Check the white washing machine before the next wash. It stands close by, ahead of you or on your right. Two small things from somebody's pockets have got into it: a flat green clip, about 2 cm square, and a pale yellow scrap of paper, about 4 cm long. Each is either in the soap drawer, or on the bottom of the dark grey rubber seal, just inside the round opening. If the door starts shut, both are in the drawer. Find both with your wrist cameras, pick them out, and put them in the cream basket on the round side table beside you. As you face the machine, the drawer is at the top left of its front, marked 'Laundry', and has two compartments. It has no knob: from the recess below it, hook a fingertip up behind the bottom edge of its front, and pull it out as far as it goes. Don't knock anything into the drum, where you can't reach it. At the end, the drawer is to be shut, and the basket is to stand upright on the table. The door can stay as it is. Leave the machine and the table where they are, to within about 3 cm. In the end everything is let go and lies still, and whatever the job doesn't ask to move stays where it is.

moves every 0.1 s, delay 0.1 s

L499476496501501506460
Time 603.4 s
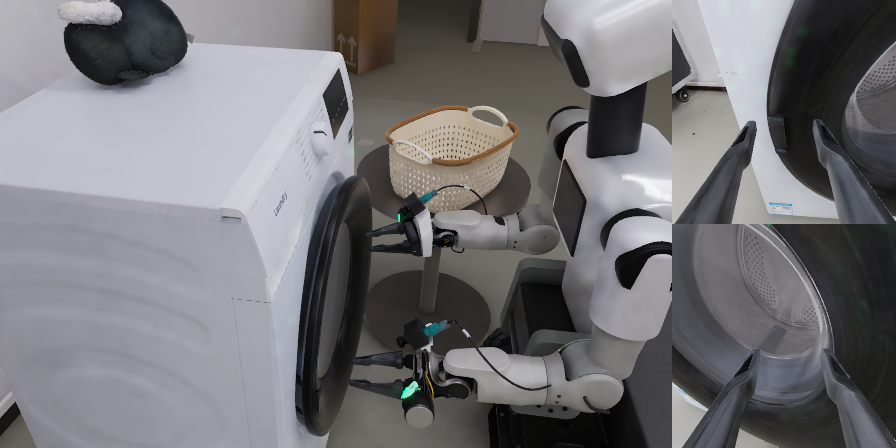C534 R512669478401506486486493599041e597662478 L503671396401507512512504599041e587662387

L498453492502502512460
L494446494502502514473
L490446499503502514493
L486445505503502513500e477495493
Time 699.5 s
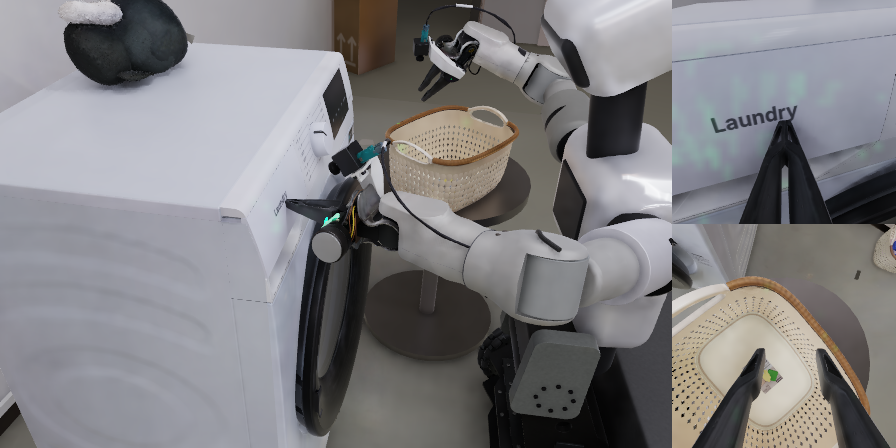C534 R542622552444581518494474596035e604607523 L481605409411507544544504590000e552598362

hold
hold
hold
L508494498
L517489497
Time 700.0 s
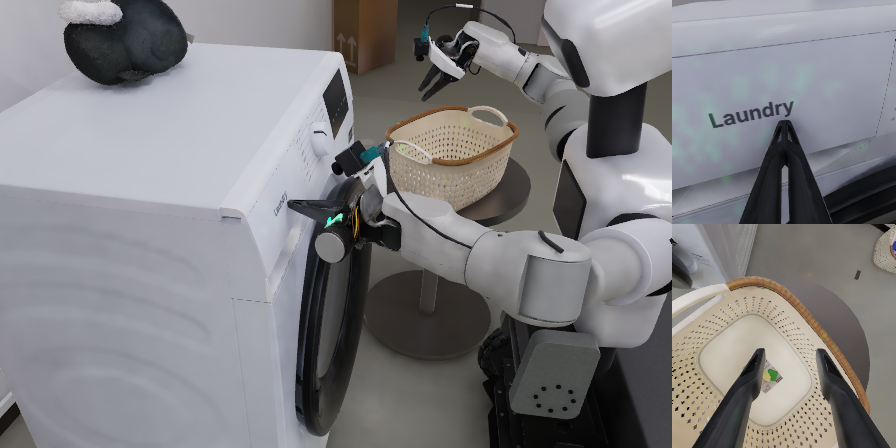C534 R542622552444581518494474596035e604607523 L483605409411508544544504590000e553598361

L521485496501500500540
L521484496501500500540
L522483496500500501530
L523483496500500501511
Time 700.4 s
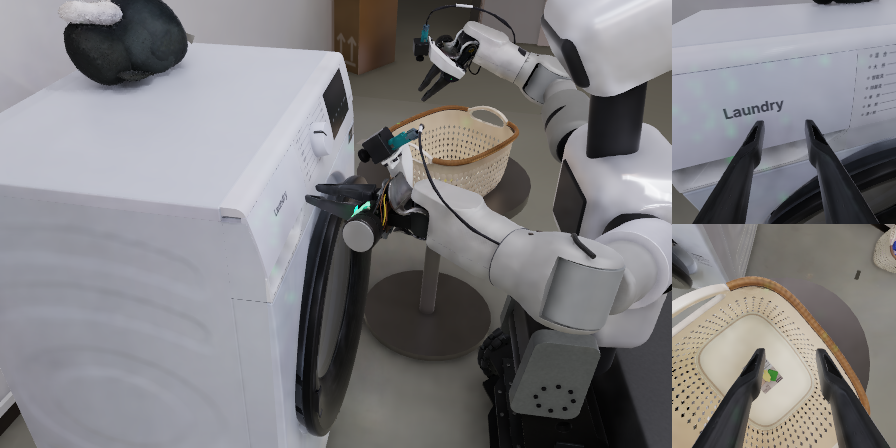C534 R542622552444581518494474596035e604607523 L491599408410508544544504590034e557596356

L514489498
L504496500
hold
hold
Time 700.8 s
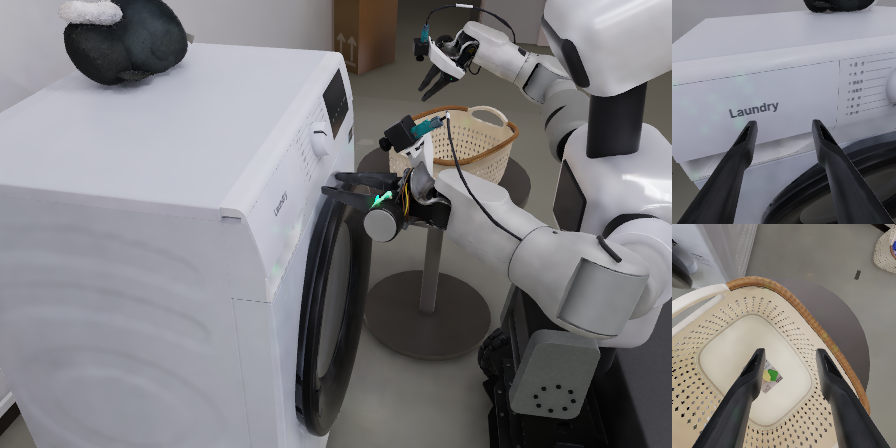C534 R542622552444581518494474596035e604607523 L496595407410507544544504590040e561594354

hold
hold
hold
hold
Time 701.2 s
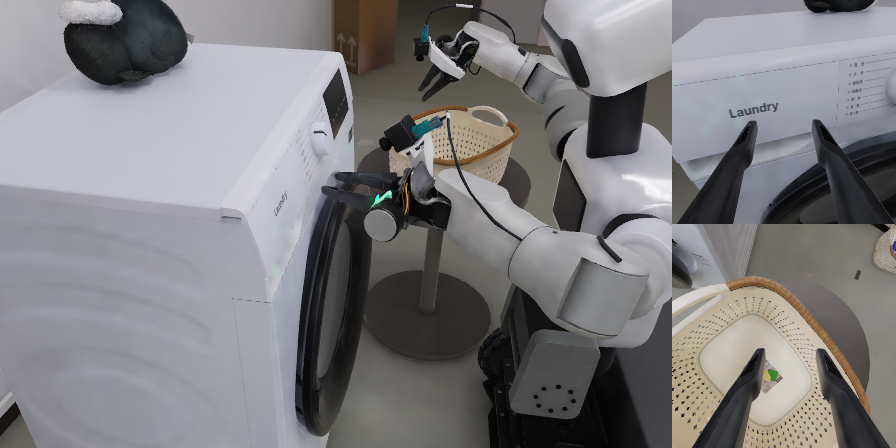C534 R542622552444581518494474596035e604607523 L496595407410507544544504590040e561594354

hold
hold
hold
hold
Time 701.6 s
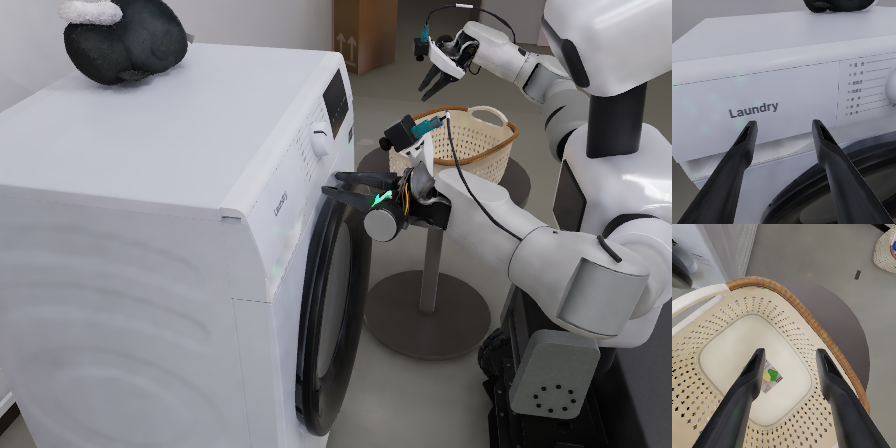C534 R542622552444581518494474596035e604607523 L496595407410507544544504590040e561594354

hold
hold
hold
hold
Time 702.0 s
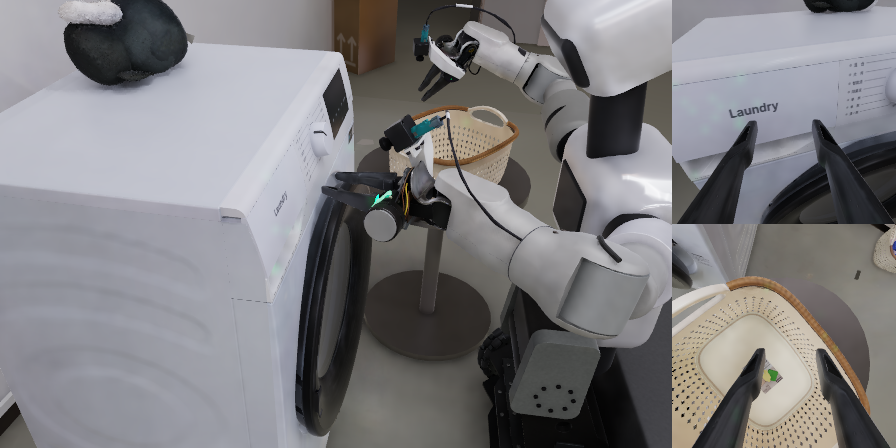C534 R542622552444581518494474596035e604607523 L496595407410507544544504590040e561594354

done
